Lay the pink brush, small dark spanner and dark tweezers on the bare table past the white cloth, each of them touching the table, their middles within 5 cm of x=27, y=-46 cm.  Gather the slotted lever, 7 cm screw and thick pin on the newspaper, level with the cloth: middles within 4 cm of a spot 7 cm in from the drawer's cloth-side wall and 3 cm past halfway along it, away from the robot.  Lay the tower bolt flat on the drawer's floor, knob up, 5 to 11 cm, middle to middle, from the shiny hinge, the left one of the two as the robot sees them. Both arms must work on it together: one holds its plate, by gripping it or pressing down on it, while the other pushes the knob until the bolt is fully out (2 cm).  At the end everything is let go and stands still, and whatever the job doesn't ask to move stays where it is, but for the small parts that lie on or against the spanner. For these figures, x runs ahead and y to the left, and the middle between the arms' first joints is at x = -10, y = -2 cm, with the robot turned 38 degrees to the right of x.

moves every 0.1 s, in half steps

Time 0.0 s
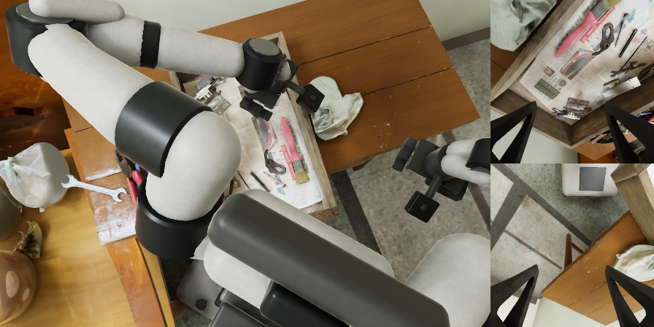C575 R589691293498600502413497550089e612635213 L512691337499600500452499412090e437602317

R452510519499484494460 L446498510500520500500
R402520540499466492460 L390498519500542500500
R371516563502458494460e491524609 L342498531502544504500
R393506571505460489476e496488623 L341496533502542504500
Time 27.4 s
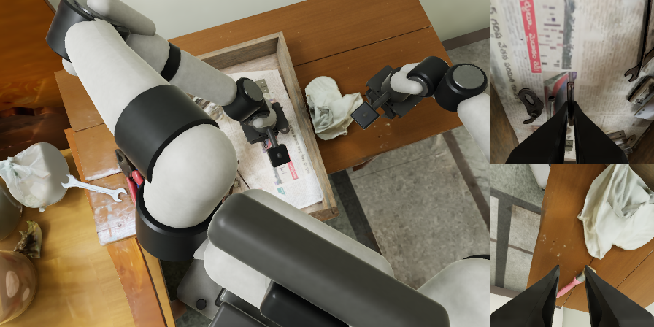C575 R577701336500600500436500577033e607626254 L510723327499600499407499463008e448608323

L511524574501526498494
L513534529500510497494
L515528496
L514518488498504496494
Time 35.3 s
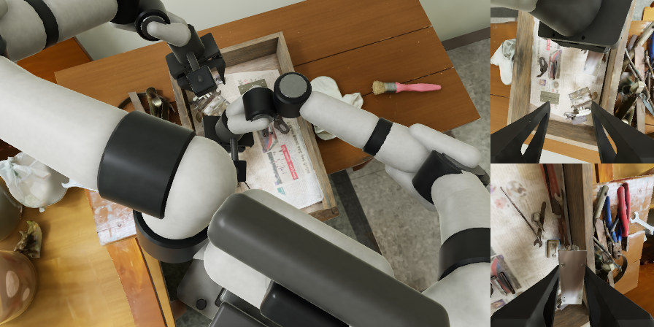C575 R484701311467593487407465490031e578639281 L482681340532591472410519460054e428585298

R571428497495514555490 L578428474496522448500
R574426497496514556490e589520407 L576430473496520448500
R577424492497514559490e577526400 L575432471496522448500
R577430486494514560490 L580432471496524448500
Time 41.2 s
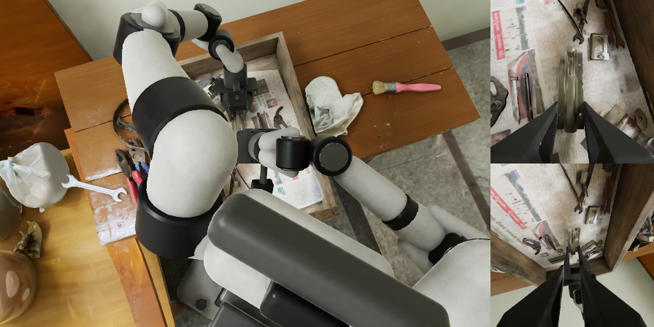C575 R502699316485590542401486493021e588661252 L495726338502579438400498494032e463624329

R462564529512506462500 L510522493
R467564525506502482500e456506540 L510504503
R483572527502504494500e476500522
R489580519
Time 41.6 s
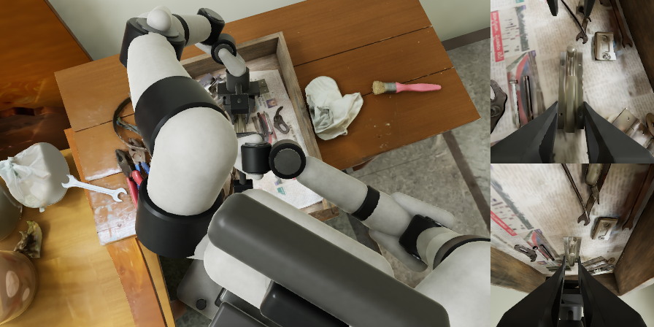C575 R498714320499589545400502494021e579664259 L496728338503578438400500494032e464627329

R494540518
R495510506
R492494504
R492494504
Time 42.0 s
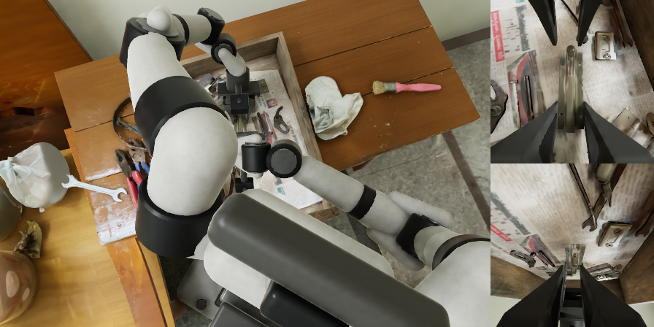C575 R499718322500589545400503495021e578664259 L496727338503578438400500495032e464627329

R493494503
R493496503
R496496502
R496496502
hold
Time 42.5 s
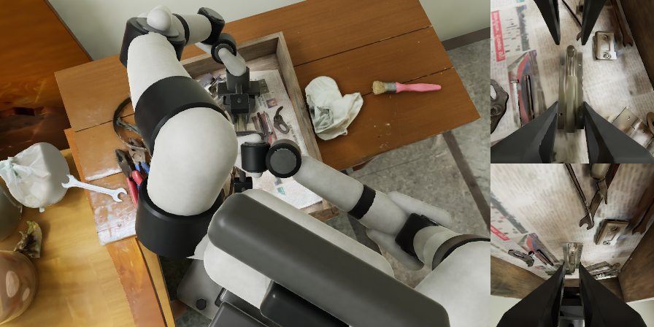C575 R498718322499589546400502495021e578664259 L497727338503578438400500495032e464627329

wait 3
R502512501 L500502500
R502522504 L500504500
R505528504 L500504497
R504528501
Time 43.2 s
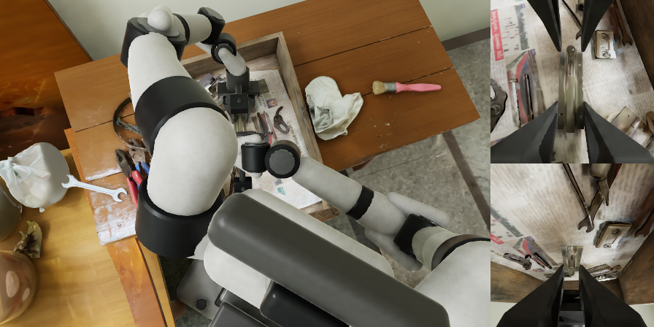C575 R498720323498589546400500495021e578665259 L496728338503579438400500495032e465627329

R503518500
R501512498
R502508497500500500479
R502508497500500500479
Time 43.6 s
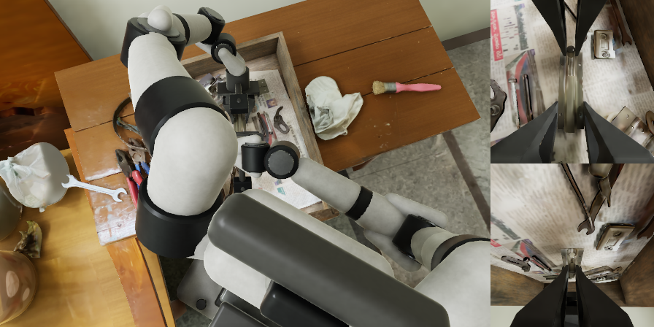C575 R497721323498589546400500495009e577665259 L496728338503579438400500495032e465627329

R504508495498500499491
R502508497498498499492
R502506497500498497492
R504506495500500497492
R503506502
R504506508
R504504515
R503502520
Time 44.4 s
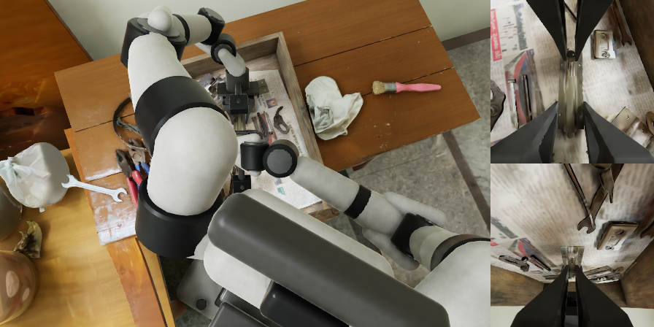C575 R497722325498588547400500496009e576665260 L496728338503579438400500495032e465627329

R502502521
R502504521
R502504518
R501502513
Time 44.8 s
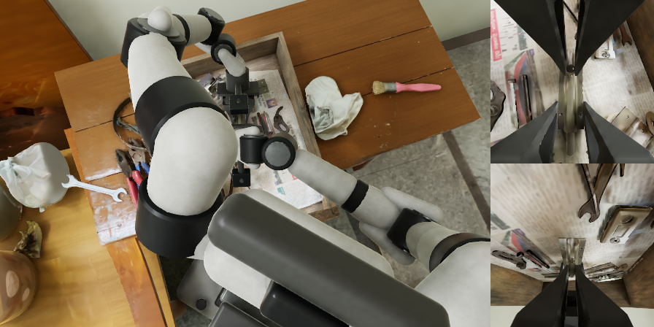C575 R497722329499588547400501496009e575665262 L496728338503579438400500495032e465627329

R503502507
R503504502
R502504501
hold
R503502502
R503502502
R502502501
hold
R502504501497498500514 L499500502500500500514
R503502502497498500512 L500500500500500500510
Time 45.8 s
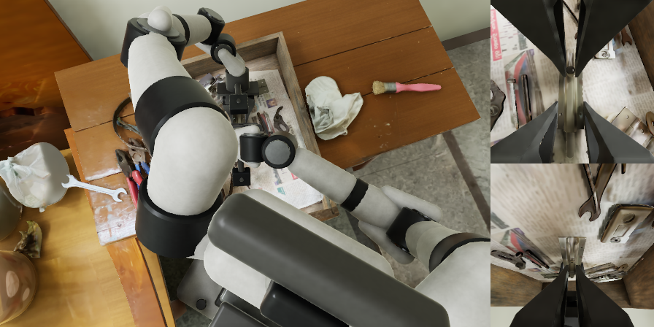C575 R497722329498589546400500495014e575665262 L496728338503579438400500495036e465627329

R502502501497500500510 L502500501500500500509
R502498504
R501498506
R502498504
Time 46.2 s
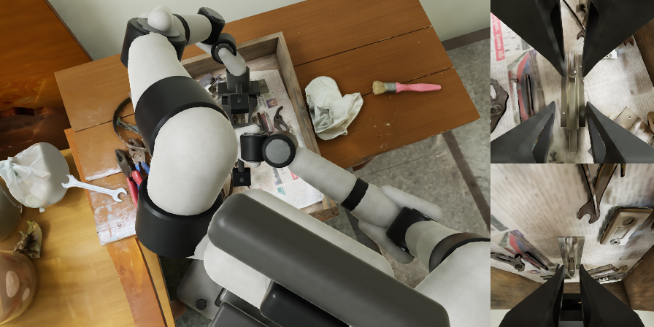C575 R497723329498589546400500496019e575664263 L497728338504579438400500495040e463624329

R497464480476494502500 L494454501512486504500
R494430457452490505500 L492404501524472508500
R483438431452488505500 L465376521530464507500
R475478401452488505500 L437384546536462509500
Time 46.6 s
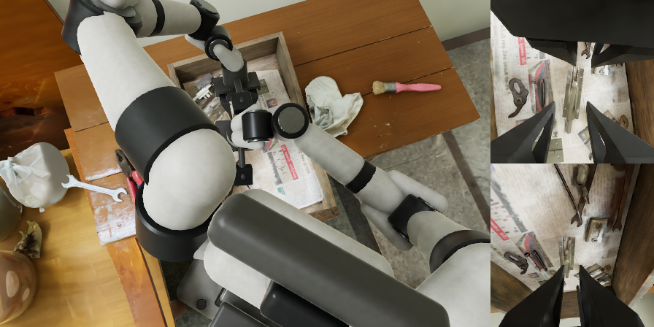C575 R495713319492598517401494490019e575661267 L495711338509587451402498478040e451605323

R477512368446486503500e511476513 L414402537533462509500
R484520365447488501500e512474514 L406414524529464508500
R492518378450490498500 L406418528529464508500
R488516383447492501500 L405416530530464507500
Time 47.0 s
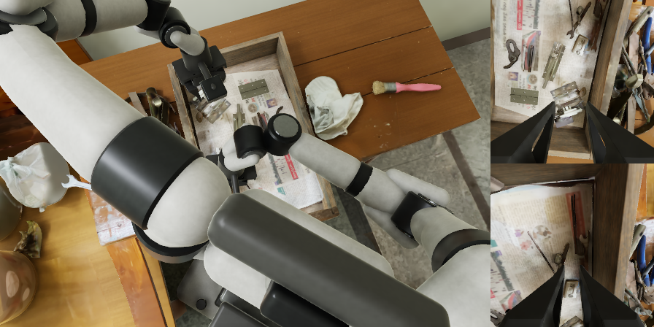C575 R490715294489598482402486485019e575659268 L479696342513594469409498458040e437588309

R493540411463492500500e493496507 L443448518518478503500
R493556448480496500500e489492512 L473482507506492502500
R497538480 L494504495
R500510500 L497504493
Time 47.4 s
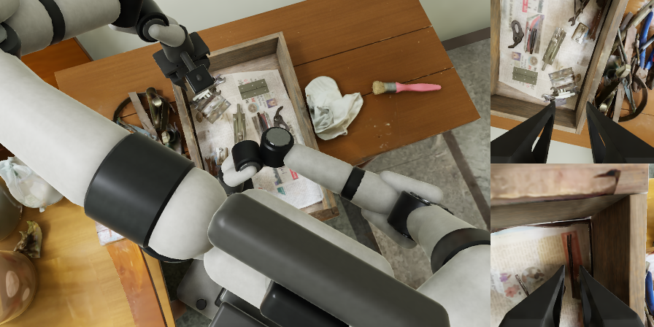C575 R490724281490592462402484486019e574659269 L472689346515597480415503448040e431584299

R496498502 L497504493
L497504493
L496504495
L495504496
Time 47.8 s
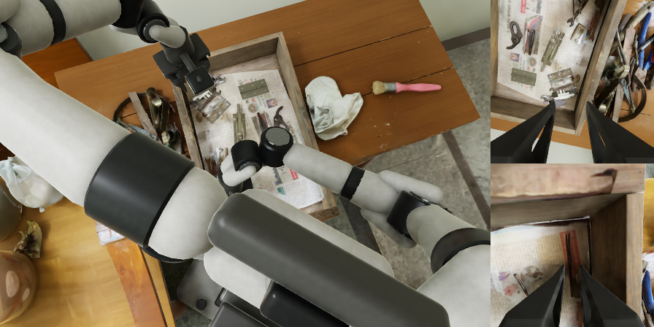C575 R489724281490592463402484486019e574659269 L471689345515597479414502448040e431584300

L497502498
hold
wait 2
R501514498511496495500
R501528498521492488500
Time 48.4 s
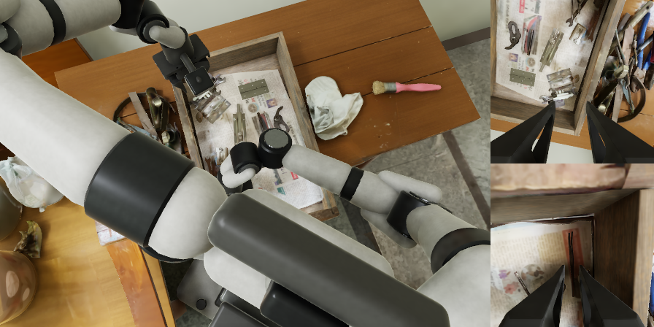C575 R490726281494595468402487482019e573659269 L471690345514597479414501448040e431584300

R498526496513496492500e493480520
R496514502e494474525
R506512502
R505508504
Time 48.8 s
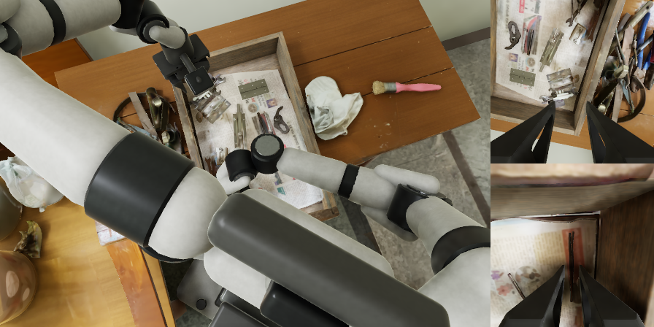C575 R489728281496596473403490479019e572656272 L471690345514597479414501448040e431584300

R503506500
R503504500e499488509
R503504500e499490509
R503504500
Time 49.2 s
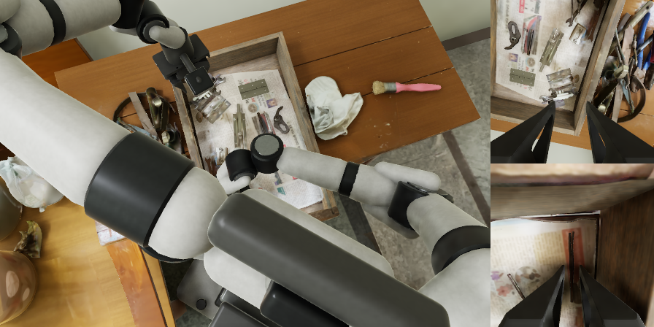C575 R489728281495596472403489479019e572655273 L471690345514597479414501448040e431584300

R503504500
R504504501
R504504501
hold
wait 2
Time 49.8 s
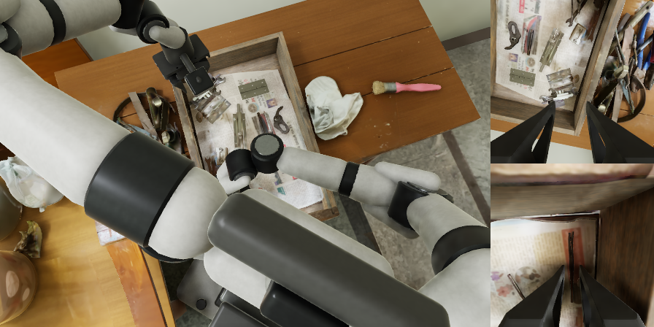C575 R489728282495596472403490480019e572655273 L471690345514597479414501448040e431584300

R501502498500500500480
R501502498500500500480e499490509
R498502499500500500492e497490508
R502504497
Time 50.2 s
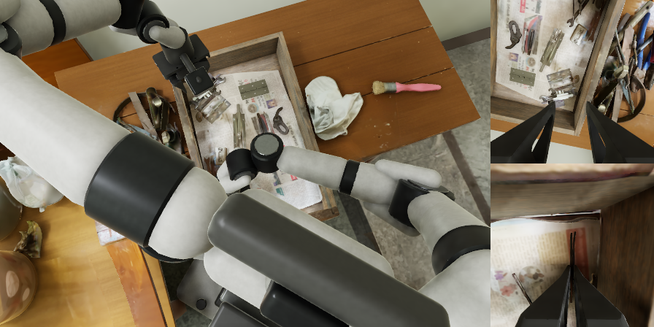C575 R489729282495596472402490480005e572654274 L471690345514597479414501449040e431584300

R502502497
R501502496
R498492496
R500484497
R500464497
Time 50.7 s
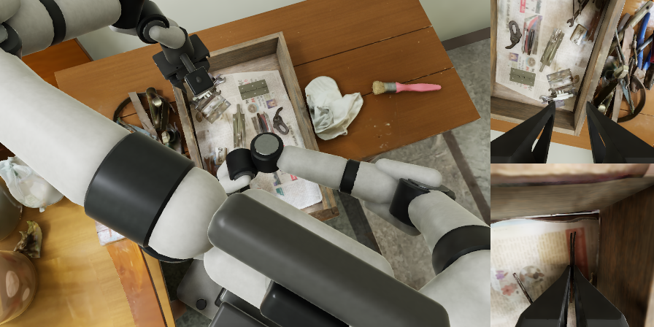C575 R489727281495596472402490481005e573653274 L471690345514597479414501449040e431584300

R498446499e510462520
R502464501e507468517
R505488504
R497496498
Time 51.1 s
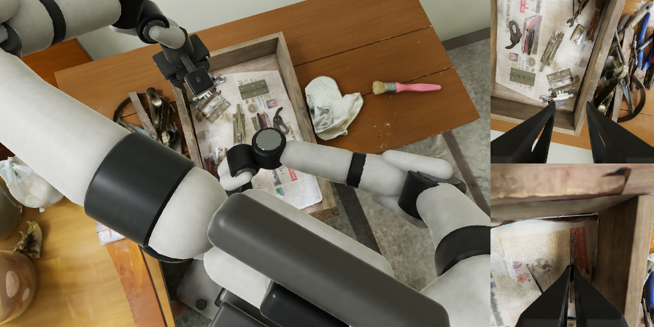C575 R491722282497596473402491481005e574648276 L471690345514597479414501449040e431584300

R495496496
R494494498
R497496498
R497496498
hold
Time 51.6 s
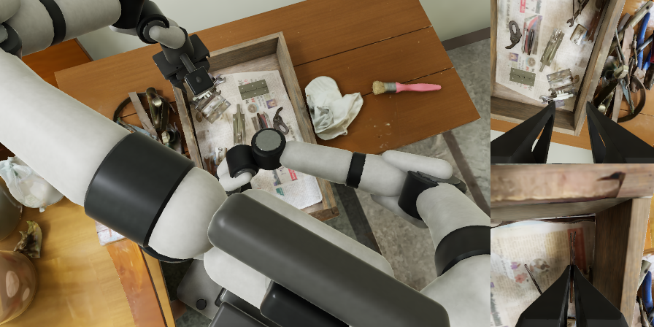C575 R490722282496596473402491480005e575648276 L471690345514597479414501449040e431584300

hold
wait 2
R542476528500518500496
R585454554503538500496
R618446573504548498496
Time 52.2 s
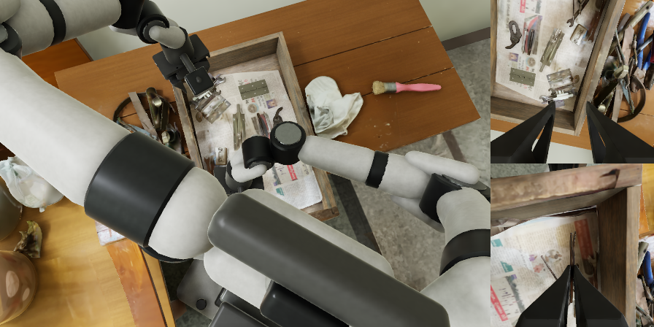C575 R498715287490596474401488496005e584643273 L471690345514597479414501449040e431584300

R626452571505550496496
R619452568504548498496
R619454571504548498496
R622466573506550499496
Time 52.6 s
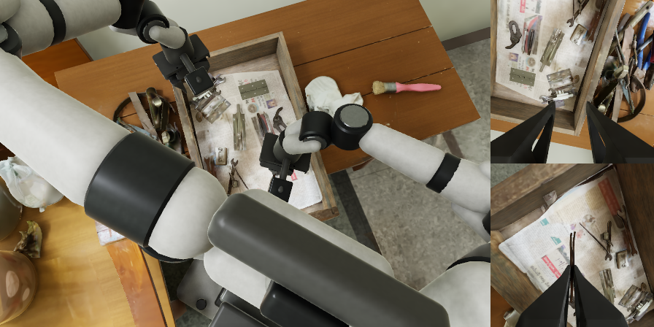C575 R520705301482597482405488528005e599632262 L471690345514597479414501449040e431584300

R625474573506550499496
R625488573504550498496
R625498576504548498496
R628506575504548498496e521498464
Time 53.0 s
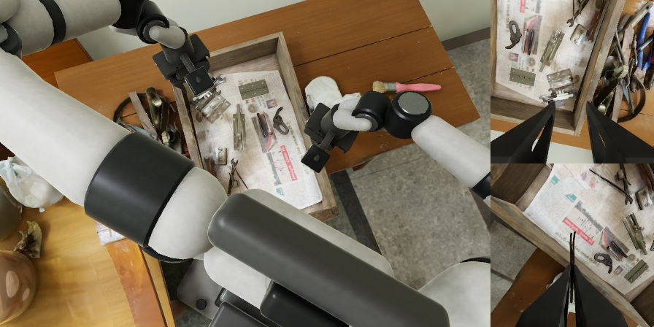C575 R539702314478597490417486554005e606625254 L471690345514597479414501449040e431584300

R629508573503550500496e516506467
R623510569503550502496
R619516564502548501496
R623514569504550501496
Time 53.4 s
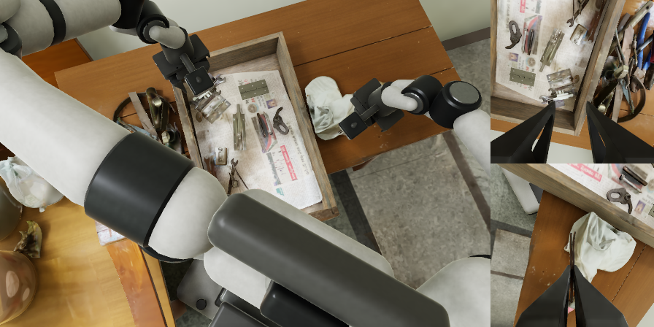C575 R567703332477597504443484581005e609626250 L471690345514597479414501449040e431584300

R621514572504550501496
R614530567503548502496
R609542568503548502496e484548523
R596554569505546504496e475558534
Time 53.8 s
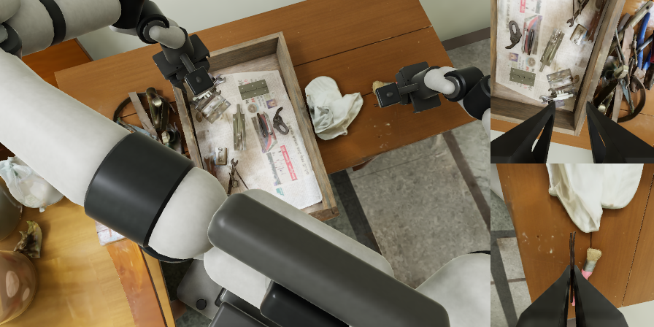C575 R592708346479597515475480595005e607631253 L471690345514597479414501449040e431584300

R593568562503546502496
R574578548503538502496
R552576540503530502496
R519570526502514504496
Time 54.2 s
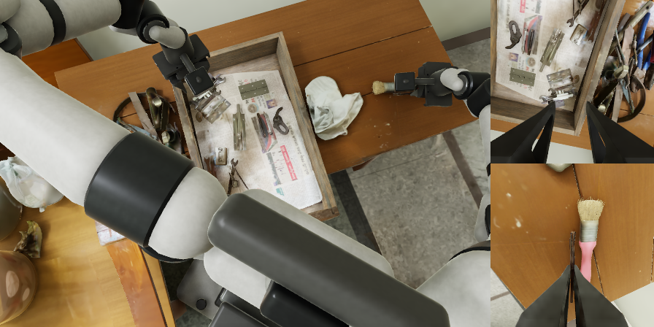C575 R609722355485596522501478597005e600640262 L471690345514597479414501449040e431584300

R496564512
R486540505
R488520503
R493504503500498500514
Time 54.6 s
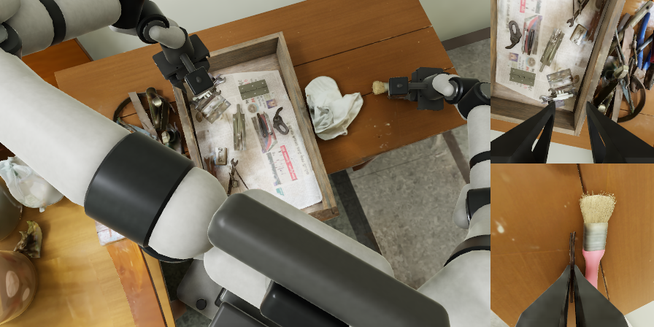C575 R608729357483596522501478597005e595642268 L471690345514597479414501449040e431584300

R499502502500500500510
R501502498500500500508
hold
hold
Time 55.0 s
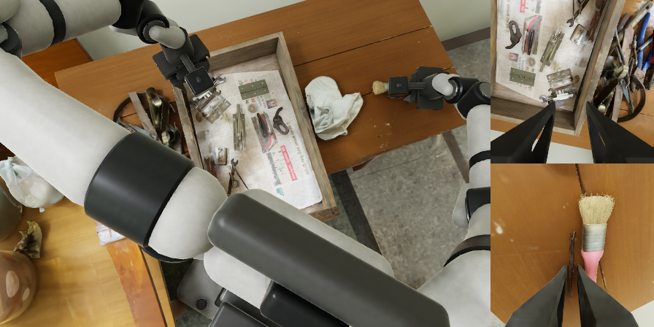C575 R607729357483596522501477597014e595642268 L471690345514597479414501449041e431584300

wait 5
R491452486498484499506
R482402470496470495506
R459390458496464492500
R448400460498468489500
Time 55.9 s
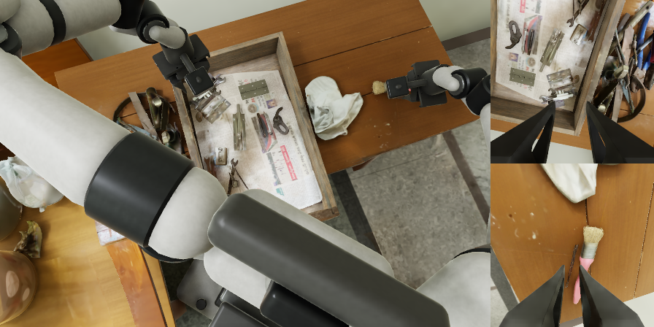C575 R599713352482597518479478595019e603635259 L471690345514597479414501449041e431584300

R414434445496466492500
R400452440495466494500
R396462440496466492500e516482467
R403468440495466489500e511488474
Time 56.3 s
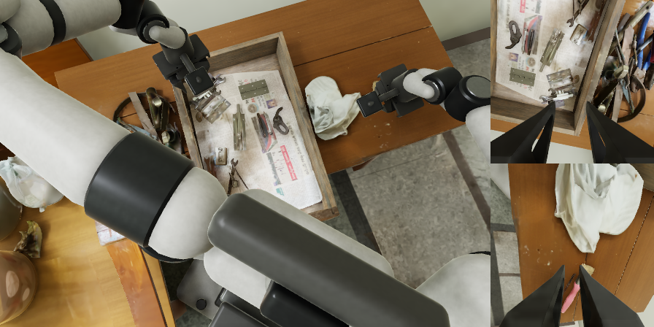C575 R576704341482598512455481587019e608629251 L471690345514597479414501449041e431584300

R398482436496466492500
R394498428493466493500
R396498432494466491500
R394494436497466490500
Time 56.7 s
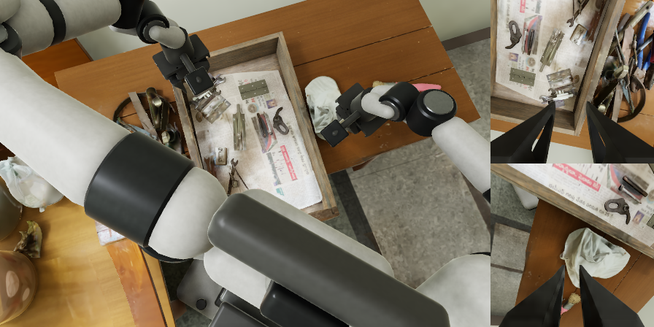C575 R554704326484599504434486574019e608629250 L471690345514597479414501449041e431584300

R393490440499466492500
R384488441497464493500e482524522
R384494441497464493500e475530531
R381498439497466493500
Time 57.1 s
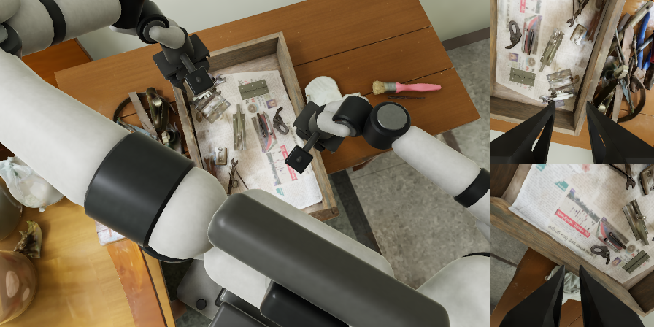C575 R533703314490599500417491556019e604632255 L471690345514597479414501449041e431584300

R380514431495464494500
R381516439498464496500
R386530443499464494500
R392542442496464492500e430530566
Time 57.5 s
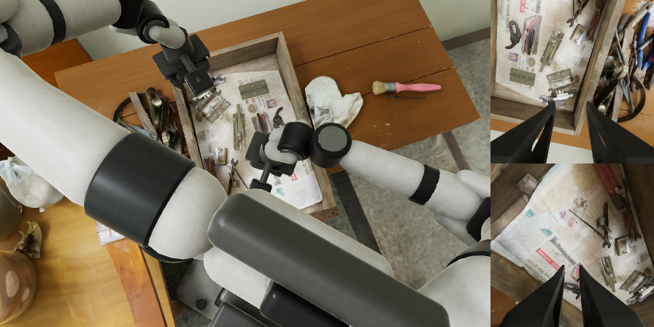C575 R510708301494600496406496532019e594640264 L471690345514597479414501449041e431584300

R393548443496464492500e420526566
R391546449499464494500
R422554468500476497500
R453564476500488497500
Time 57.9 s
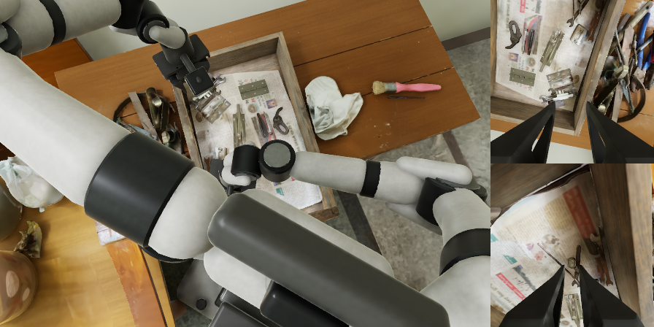C575 R493719293499600494401499513019e580646274 L471690345514597479414501449041e431584300

R484540491e475508511
R493514493e491496509
R493494503
R498494506
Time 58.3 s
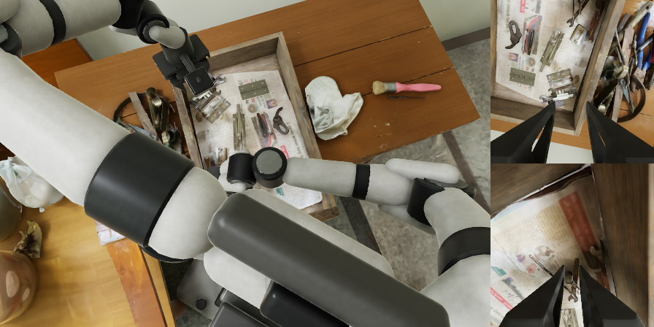C575 R492724290500600493401500511019e578648274 L471690345514597479414501449041e431584300

R501496506
R501496506
R499498504
hold
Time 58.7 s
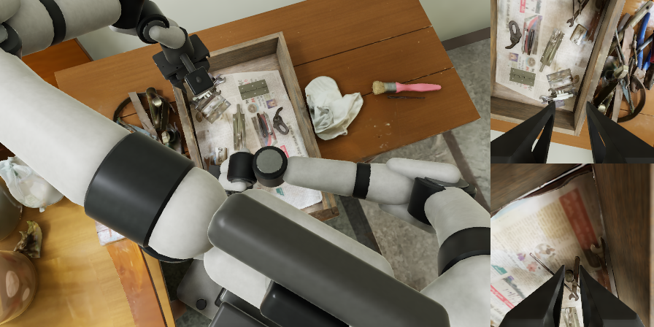C575 R492724291500600494401501512019e577648275 L471690345514597479414501449041e431584300

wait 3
R493502500500496500500
R488506499499494502500
R490518497
R499530494
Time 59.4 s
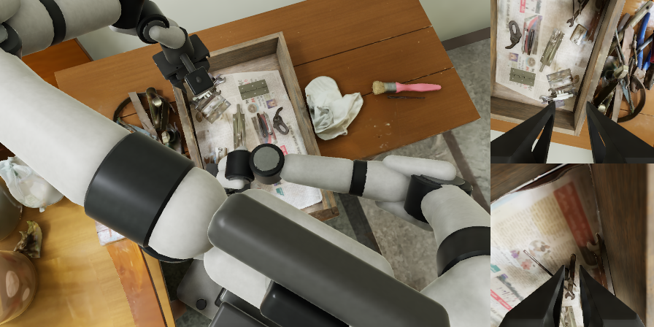C575 R491725293499600494401500511019e576647276 L471690345514597479414501449041e431584300

R502528494e491500506
R500522490e491498506
R497512493
R502508497
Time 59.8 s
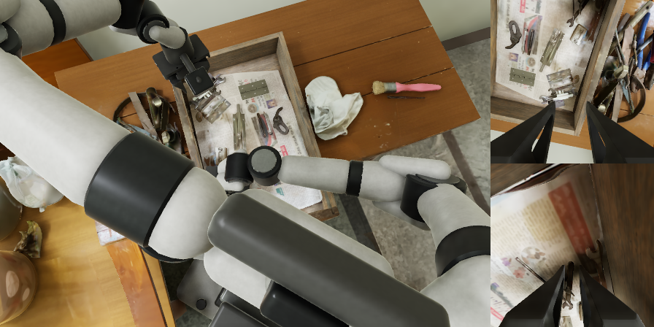C575 R490728292498600494401499510019e575648276 L471690345514597479414501449041e431584300

R504508495
R504506495
R504506495
R502506494
R502506494
R502504494
hold
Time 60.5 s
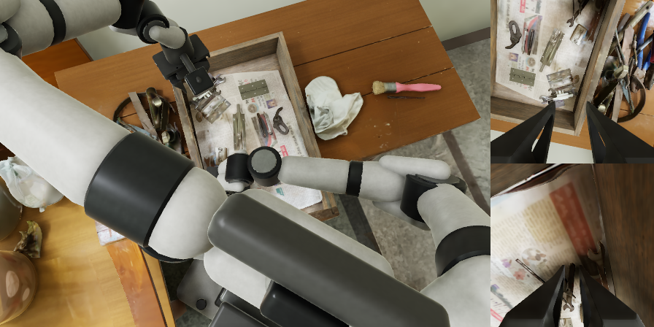C575 R490729292499600493401500510019e575648276 L471690345514597479414501449041e431584300

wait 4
R501504498
R501504498501498498500
R501504498501498498481
R501504498501500498481
R504504501501500498492
